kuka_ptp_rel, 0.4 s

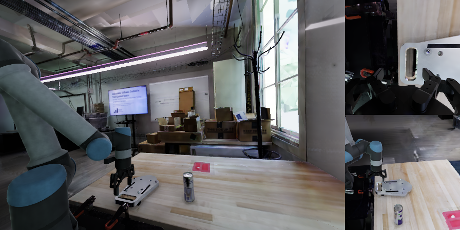R joints -221 -102 153 -137 -94 -131, 259 -69 99, -10 0 -100, 100 0 -10, 85. Camera -211 -498 473, 95 31 -4, 30 -95 -6

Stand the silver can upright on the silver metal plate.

PTP_REL {A1 0.10, A2 0.14, A3 0.03, A4 -0.19, A5 0.01, A6 0.10}
GRIP(84.7)
